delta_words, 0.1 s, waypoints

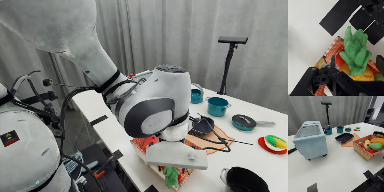R 55 441 294, 1 100 0, -98 1 17, 71. Camera 561, -4 48 88, 100 8 0

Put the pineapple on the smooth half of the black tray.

R down 13 cw 1 tipleft 1 open 1
